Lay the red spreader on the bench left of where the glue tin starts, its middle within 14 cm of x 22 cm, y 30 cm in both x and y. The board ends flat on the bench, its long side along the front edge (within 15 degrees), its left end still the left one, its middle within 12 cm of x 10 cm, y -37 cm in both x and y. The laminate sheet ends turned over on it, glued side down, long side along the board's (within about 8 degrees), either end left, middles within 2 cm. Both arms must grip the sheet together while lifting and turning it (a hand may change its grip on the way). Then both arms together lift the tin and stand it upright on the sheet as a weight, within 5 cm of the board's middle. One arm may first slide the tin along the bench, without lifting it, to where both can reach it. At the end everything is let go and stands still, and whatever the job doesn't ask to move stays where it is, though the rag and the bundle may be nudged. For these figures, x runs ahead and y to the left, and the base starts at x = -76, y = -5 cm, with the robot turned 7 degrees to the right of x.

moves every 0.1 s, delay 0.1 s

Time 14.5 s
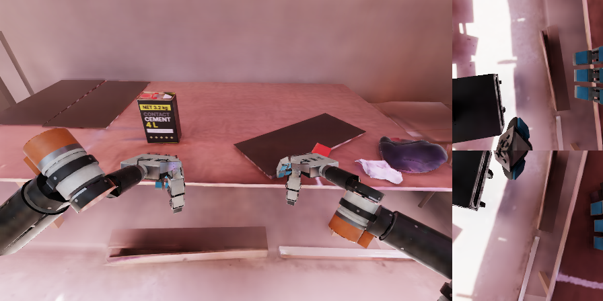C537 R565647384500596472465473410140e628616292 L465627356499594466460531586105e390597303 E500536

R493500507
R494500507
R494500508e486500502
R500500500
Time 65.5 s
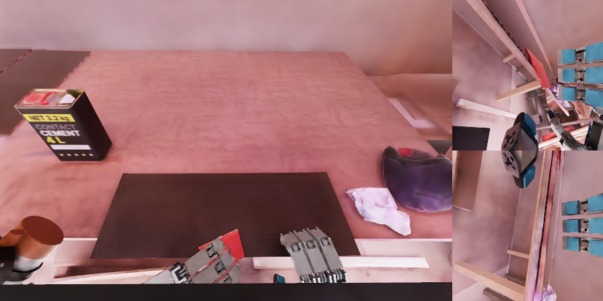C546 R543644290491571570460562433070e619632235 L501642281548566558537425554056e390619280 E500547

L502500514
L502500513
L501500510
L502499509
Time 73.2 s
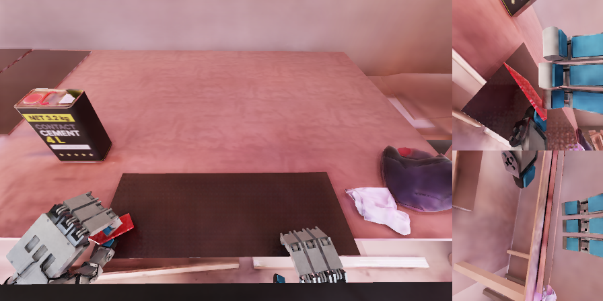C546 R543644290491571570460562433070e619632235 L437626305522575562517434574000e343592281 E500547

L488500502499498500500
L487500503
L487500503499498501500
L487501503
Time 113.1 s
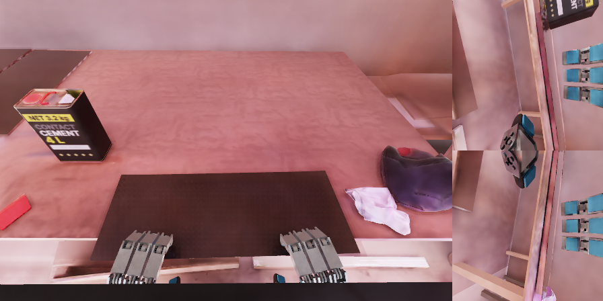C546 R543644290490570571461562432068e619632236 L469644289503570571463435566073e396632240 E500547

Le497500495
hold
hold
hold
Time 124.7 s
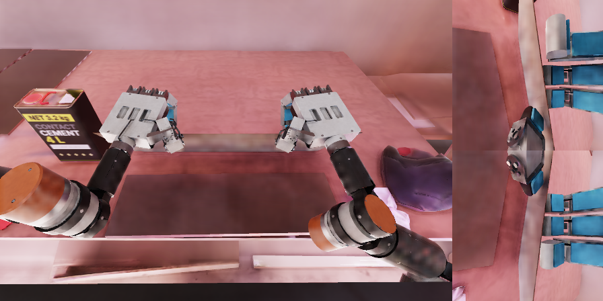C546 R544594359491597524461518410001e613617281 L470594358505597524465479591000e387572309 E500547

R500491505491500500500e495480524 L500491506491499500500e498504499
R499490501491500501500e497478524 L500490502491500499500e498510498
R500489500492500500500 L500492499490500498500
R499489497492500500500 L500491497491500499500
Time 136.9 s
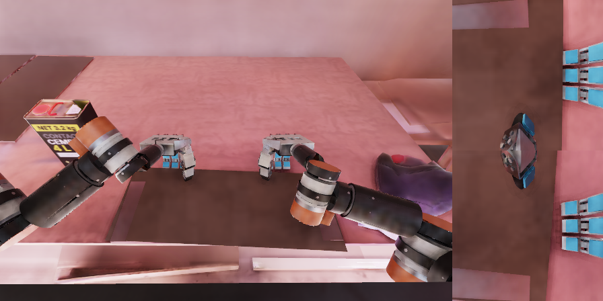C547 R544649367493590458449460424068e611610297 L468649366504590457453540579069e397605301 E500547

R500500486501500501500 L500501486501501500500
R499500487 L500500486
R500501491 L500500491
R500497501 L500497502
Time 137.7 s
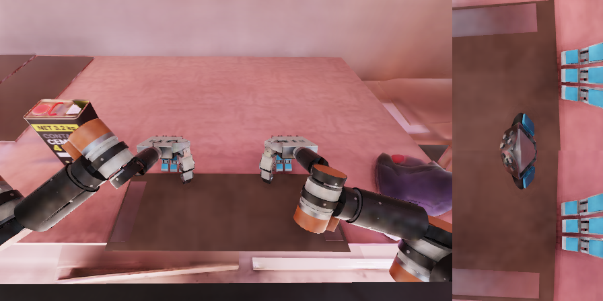C547 R544646363492591458449461424069e613611296 L468646362504591458454539580069e396605301 E500547

R499491499500500500508 L500492500501500500508
R500488499500500500508 L500488499501500500508
R499486499 L501486499e500489507
R499486499 L500486499e500488507
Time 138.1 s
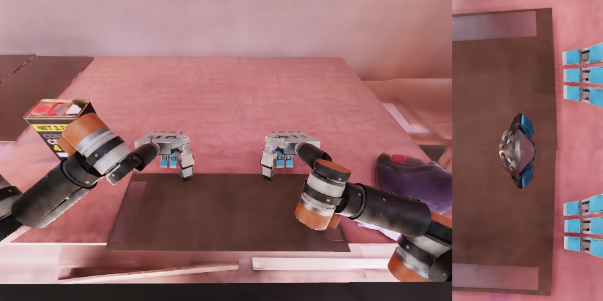C547 R544641362492591459449461424075e613609298 L468642362504591459454538580075e396603302 E500547

R499490500 L499490500
R500495500 L500496500
hold
hold
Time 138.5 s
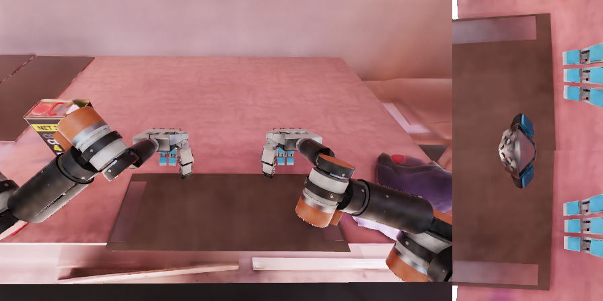C547 R544638362492591459449461423075e612607299 L468638362504591459453538580075e395600303 E500547

hold
R499498501501500501507 L496496502500500500511
R499496502502500502507 L491493505501500499511
R499496502502499503500 L489493506502500499505
R499496503501499503500 L489493505
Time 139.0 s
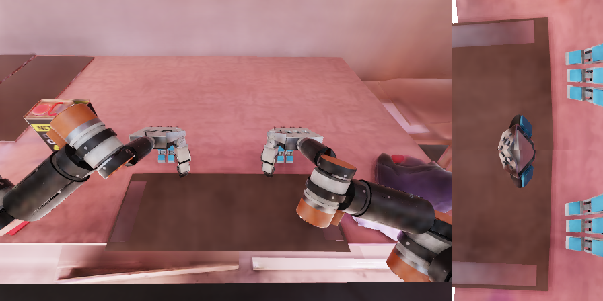C547 R543637363490591461450461422080e613608299 L466637363505591460454538580084e393600304 E500547

R500496503501500502500 L489492505502500499500
R499496502502500502500 L489492506
R499496502502500503500 L489493505501500499500
R500497502 L491494504e486492503
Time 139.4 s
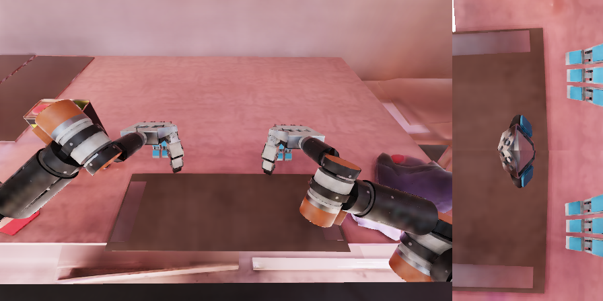C547 R543635364487592463452461421080e614608298 L461633365506592462455536581085e388599304 E500547

R500497502501500502507 L491494505502501499511e486491503
R499496502502500503507 L489493506502501499511
R499496502502500503500 L489493505501500499505
R499496502 L489492505502500499500
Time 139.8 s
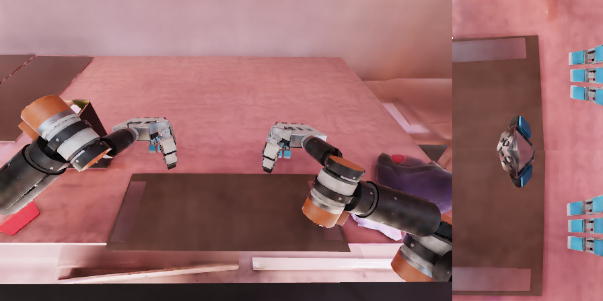C547 R542634365483592465454461420085e616609298 L457631367507593464456535583094e382596305 E500547

R499496503501499502500 L489493506
R499495503502499503500e502505496 L489493506502500499500
R500496502502500503500e501506495 L489492505
R499497501 L491494504501501499500e488492501
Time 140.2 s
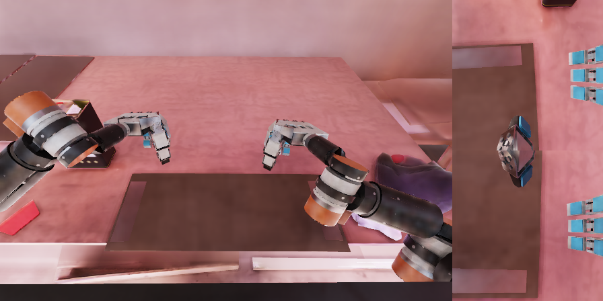C547 R542632366480592467456462419085e617610297 L453627369509594467457534584094e377595305 E500547

R499497502501500502507 L491494505502501499511e487491500
R499496503502500503507 L489493505502500499511
R500496502502500503500 L489493505501500499505
R499496502 L489493505501500499500
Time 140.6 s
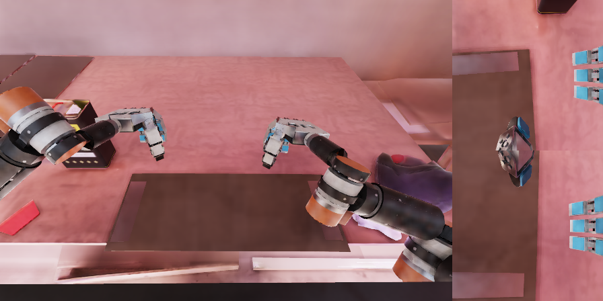C547 R542630367476592469457462418091e618611296 L448625371510594469458533585104e371592304 E500547

R499496502501500502500 L489492505502500499500
R499496503502499503500 L489493506
R500497503502499503500 L489493506502500499500
R500497502 L491494504
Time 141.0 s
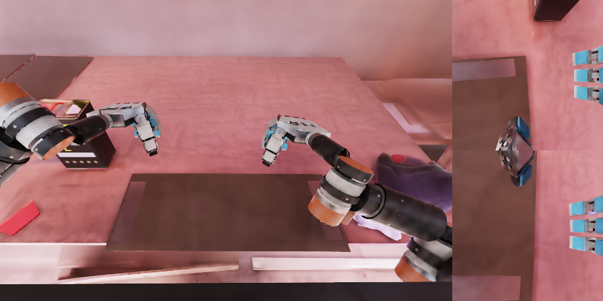C547 R541629368473592471460462417091e619612296 L444622374511595471459531586104e367591304 E500547

R499497501501500502507 L491494504501500499511
R499495502502500503507 L490493505502501499511
R500496502502500503500 L489493505502501499506
R499496502 L489493505
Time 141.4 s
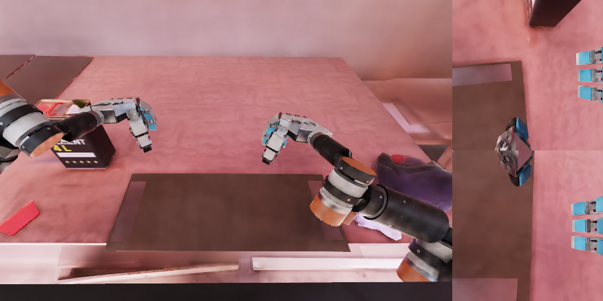C547 R541627369469591474461463416096e620613295 L439618376513596474461529587114e362589302 E500547

R499496503501500502500 L489492505501500499500
R499495503502500503500 L489492506502500499500
R500497502502500503500 L489493506502500499500
R499497502 L491494504
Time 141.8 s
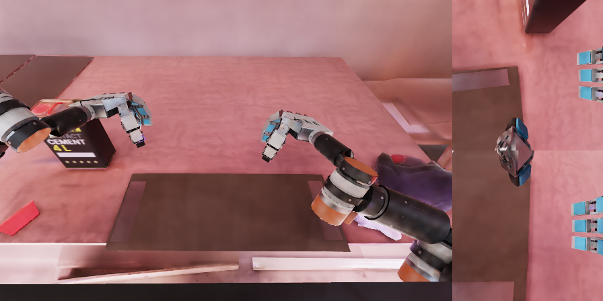C547 R540625370466591476463463415096e621613294 L435616378514596475461528588114e358588301 E500547

R500497502501499502507 L490494504501500499511
R499496502502499503507 L489493505502500499511
R500496502501500502500 L489493505502500499505
R499496502501500502500 L489493505
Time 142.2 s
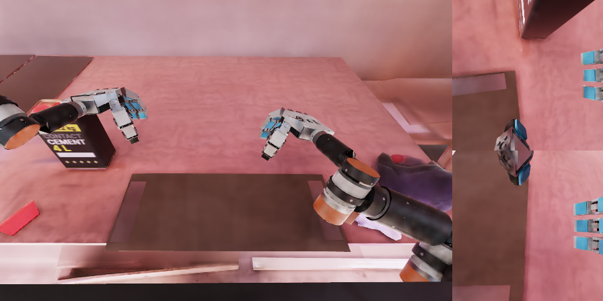C547 R540623371462590478465464414101e622614293 L430612380516596478462527589123e354586299 E500547

R499496503502500503500 L489493505502500499500
R500497503502500503500 L489492505
R500496502502500503500 L489493505501501499500
R499497502 L491494505
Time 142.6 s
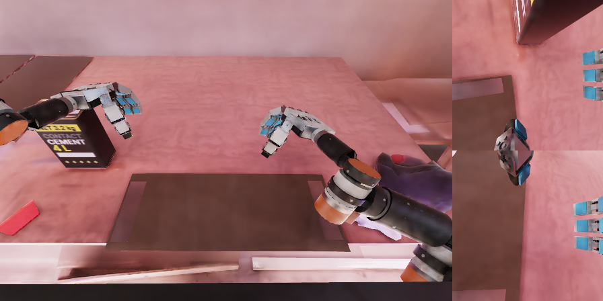C547 R539622373458589480467465412101e623615293 L426609382517596480464525590124e350584297 E500547

R499497502501500502507 L490495504502500499509
R499495502502500503507 L489494503502500498509
R500496503501500502500 L487495503501500498500
R499496503501499502500 L487494504502500499500
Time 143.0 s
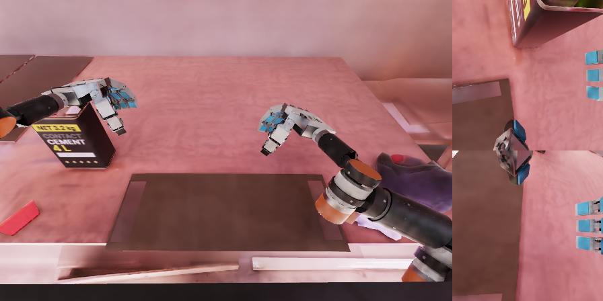C547 R539620373456588482468466412106e623616292 L422607384519597482464524590131e346583295 E500547

R499495503502499503500 L488494504502500499500
R500496503502500503500 L488494503502500498500
R499497502502500503500 L487494503502500498500
R500498501 L492497502
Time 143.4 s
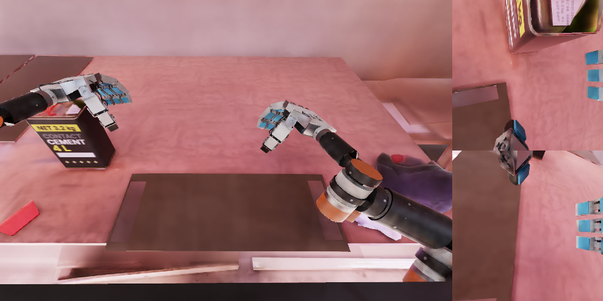C547 R538618375451586484471467410107e624616291 L416604385522597485466521591131e342581292 E500547

R500498502501500501507 L492497501501501499506
R499496503501500503507 L488496501502501498506
R499495502501500503500 L486497501502500498500
R499495502502500503500 L486496501502500498500
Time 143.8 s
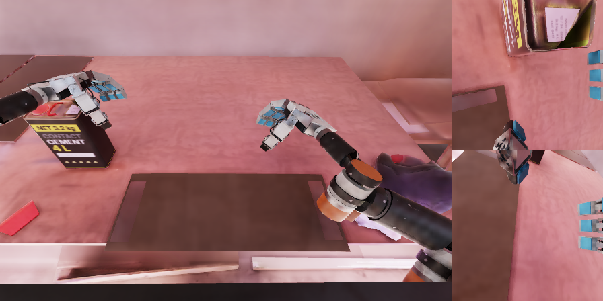C547 R538617376449585486472467410112e624617291 L412603386524596487467520592135e338580289 E500547

R499496503502500503500 L486496501502500498500
R500497503502500502500 L486496501502501498500
R499496502502499502500 L487496501502501498500
R499496502501499503507 L487498500502500498500
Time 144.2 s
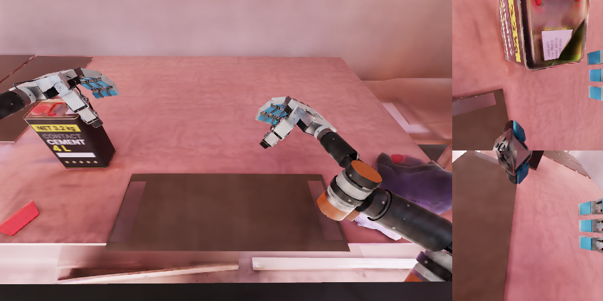C547 R537615377445583488473469409112e625618290 L407601386527596490469518593136e334578284 E500547

R500496503501500503507 L486499499502500497500
R500496503502500503500 L486498499502500497500
R499496503502500503500 L486499499502500498500
R499496503502500502500 L486499498502501498500
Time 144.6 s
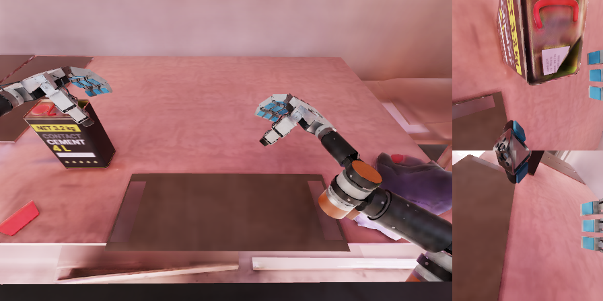C547 R537613378441580490475470408118e625618289 L400599386531595494470516594136e330577279 E500547

R499496502502500502500 L485499498502501497500
R499496502501500503500 L485498499502500497500
R499498502 L492500499
R500498502501500501507 L492500498501500498505
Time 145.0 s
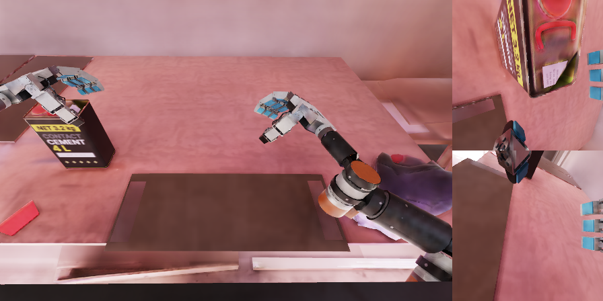C547 R537611379438578491477471407118e624619288 L395599385534594497471514595136e327574274 E500547

R499496502502499502507 L488499497502501497505
R499496502502499503500 L486501497502501497500
R500496503501500503500 L486500497502500497500
R499496503501500503500 L486500496501500497500
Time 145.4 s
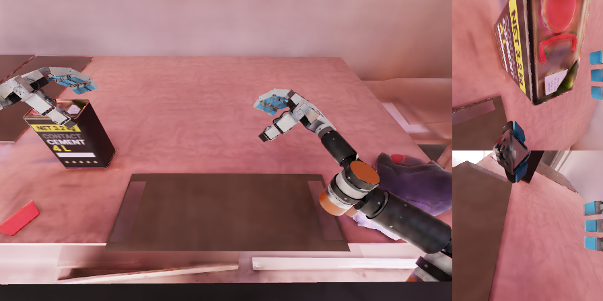C547 R536610380436576493478473406123e624620288 L391599384539592499473512596139e325571271 E500547

R499496502502500503500 L486500496502501498500
R499497502502500502500 L486499497502501498500
R499497502 L489499498502501498500
R500497502501500502500 L489500498502501498500
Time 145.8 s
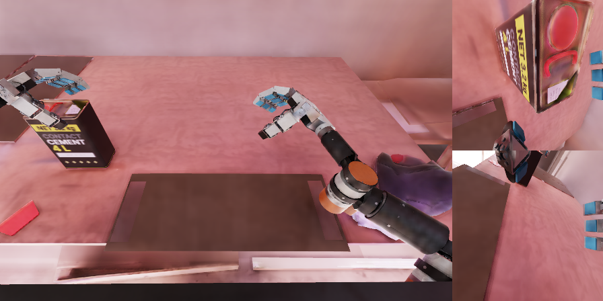C547 R536608381433574495479475405123e624620287 L385598382543590502475510596140e323564268 E500547

R499496502502500503500 L487501497502500498500
R499496503502500502500 L486500497502500498500e496504492
R499496502501500502500 L488501497502500497500
R500496502501500503507 L487501498502500498500
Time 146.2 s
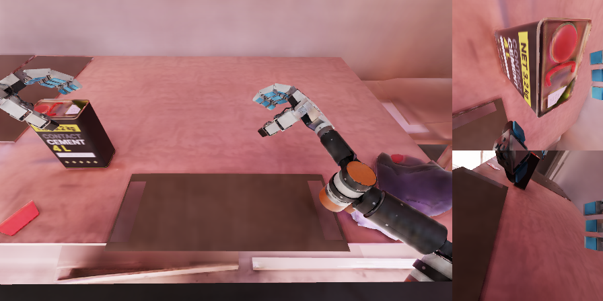C547 R535606382430572496480476405124e623621286 L380598381547588504476509597140e322563266 E500547

R499496503502499503507 L487502498501501496500
R499496503502500503500 L486502498502501496500
R500497502 L488502499
R499497502501499502500 L489502500501500498500e499508497
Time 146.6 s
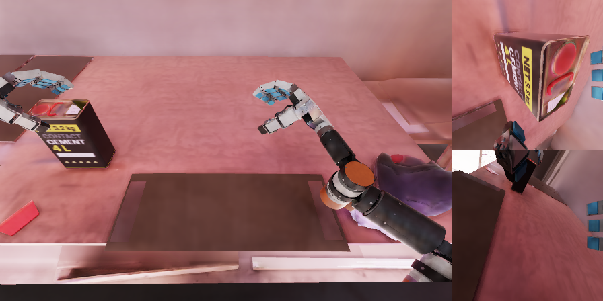C547 R535605383427568498482478404129e622621286 L375599380552586505478507597140e322564264 E500547

R499496503502499503500 L488502500502500496500e499511497
R500496503502500502500 L485505499501500496500
R499497502 L490503500501500497500
R499496502501500502506 L491503501501500497500
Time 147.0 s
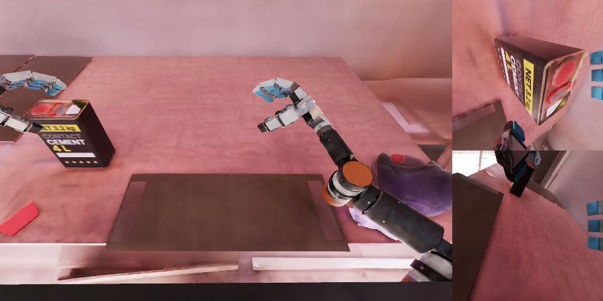C547 R535603384425566499483479404129e622621286 L369600380556582507478506597140e321567264 E500547

R499495503502500503506 L488504501501500496500
R499496503502500503500 L488504502501500496500
R499497502 L491503502500500497500
R500497502501500501505 L492503502500500498500
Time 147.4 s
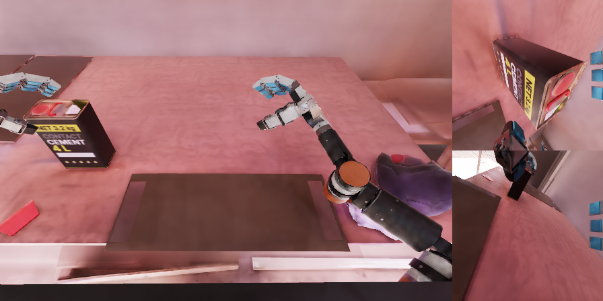C547 R534601385422563500484481403133e621621287 L365601381561579508479506598141e322569265 E500547

R500496502502500502505 L492503502501500497500
R500497502502500502500 L493503502501500497500
R499498502 L493503502500500497500
R499498502500500501500 L494503502
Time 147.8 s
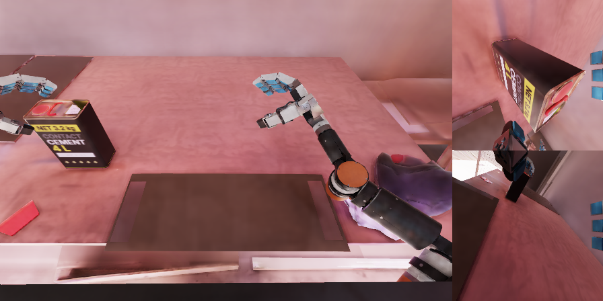C547 R534600386420560501485482403137e622620287 L361602381564576509479506598141e323571266 E500547

R500498501501500502500 L495503502500500498500
R500498500e505496503 L496501501
R500499501 L497501501
R499499501 L497502502500500498500
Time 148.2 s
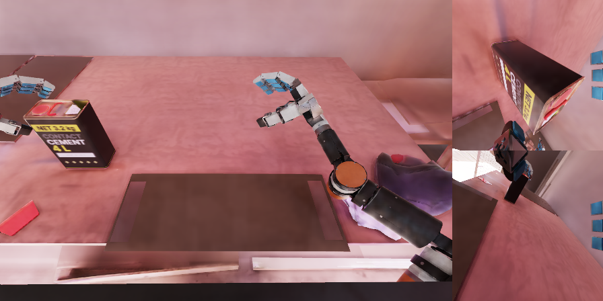C547 R534599387419559502485483403137e622619288 L359603382566575509479507598141e324572268 E500547

R500498501501499501500 L497502502
R500498501 L497502502
R500499501 L497501501500500499500
L497500501
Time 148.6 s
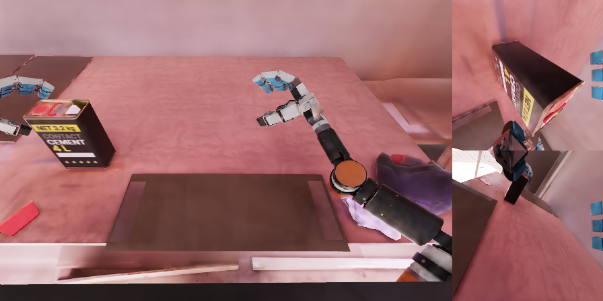C547 R534599387419558502486484402137e623619289 L358604383568573509480507598141e324573269 E500547

R499499500500500501500 L498501501500500499500
R500498501 L498501501
L498501501500500499500
R500499500501500501500 L498500501
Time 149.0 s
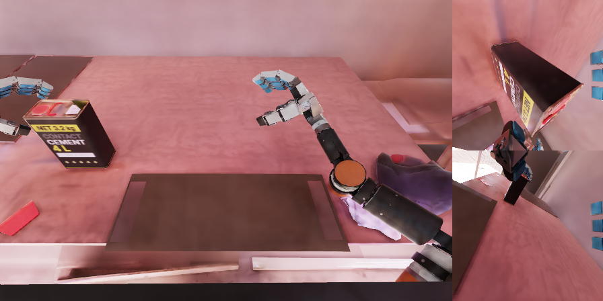C547 R533599387419558502486484402137e623619289 L357605383569572509480507598141e325574270 E500547

R499499500 L498501501
R500499501 L498501501500500499500
hold
R499498501501500501500 L499501501500500499500
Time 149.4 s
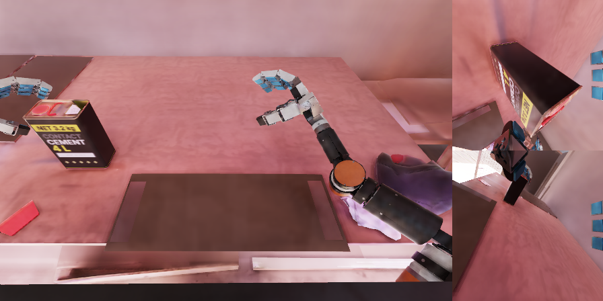C547 R533598387418557502486484402137e623618289 L356605384570571509480507598141e325575271 E500547

L498501501
L498501501
R500499500500500501500 L498500501500500499500
hold
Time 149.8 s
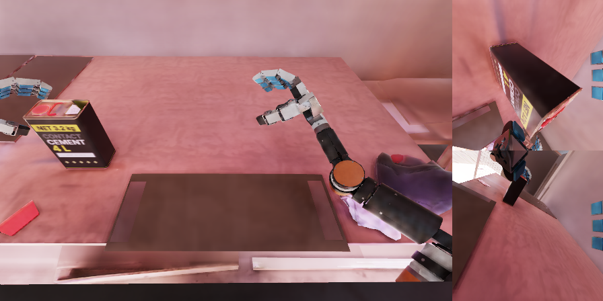C547 R533598387418557503487485402137e623618290 L355605384570570509480508598141e326576271 E500547

hold
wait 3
L503506500500500498500
L505511500500500496500
L506512500500500496500
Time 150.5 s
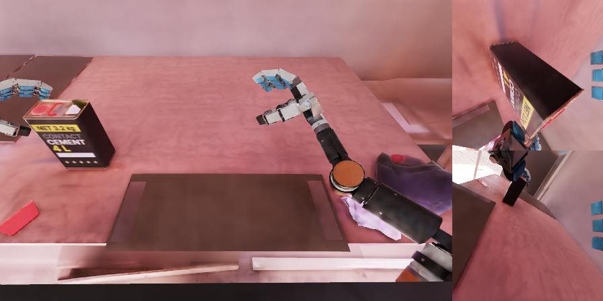C547 R533598387417556503487485402137e623618290 L356607384572569509480508598141e327577272 E500547

L507512501500500497500
L507512501500500497500
L506512500500500496500
L506512500500500496500
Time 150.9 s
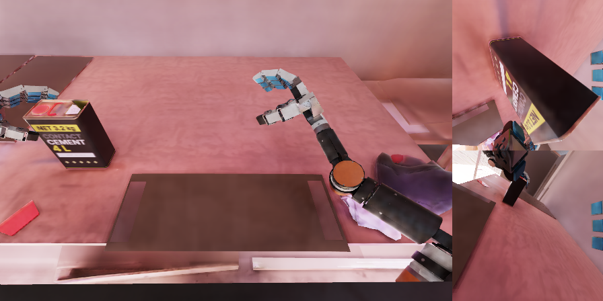C547 R533598387417556503487485402137e623618290 L359612384576565509481509598141e329582274 E500547

L505510500
L505510500500500498489
L505511501500500497489
L505512501
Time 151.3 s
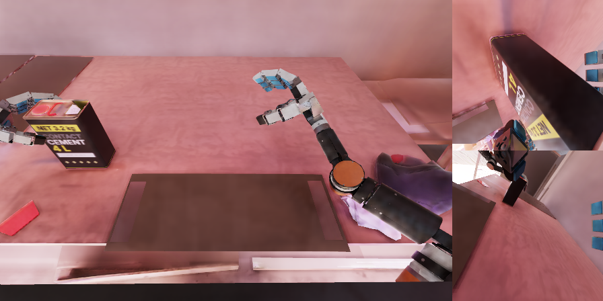C547 R533598387417556503487485402137e623618290 L361617385578561510481509598130e331586276 E500547

L505513501500500498500
L505513501
L506512501500500498500
L503508500
